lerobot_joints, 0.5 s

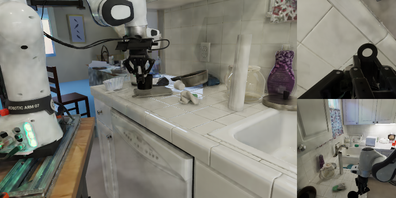R joints 27 -11 3 -158 12 153 -48, 351 217 116, 4 12 -99, -94 35 0, 21. Camera 264 -629 282, 13 95 -28, 99 -15 -4
{"j1.pos": 27.4, "j2.pos": -11.3, "j3.pos": 3.1, "j4.pos": -158.1, "j5.pos": 12.1, "j6.pos": 152.8, "j7.pos": -48.2, "grip.pos": 24}

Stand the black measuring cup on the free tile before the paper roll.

{"j1.pos": 27.0, "j2.pos": -13.1, "j3.pos": 3.2, "j4.pos": -159.0, "j5.pos": 11.9, "j6.pos": 152.2, "j7.pos": -48.2, "grip.pos": 0}
